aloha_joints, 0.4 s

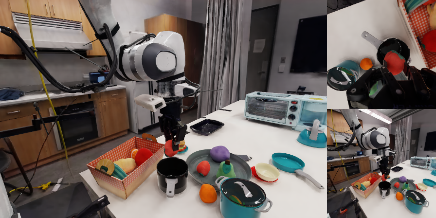R joints -5 1 12 -147 -2 147 19, 445 53 170, -1 -2 -100, 17 99 -2, 40. Camera 117 -318 433, 60 75 -26, 78 -63 -3
[-0.095, 0.017, 0.215, -2.559, -0.035, 2.569, 0.327, 0.45]

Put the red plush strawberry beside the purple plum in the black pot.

[-0.085, 0.051, 0.222, -2.585, -0.016, 2.639, 0.414, 0.00]
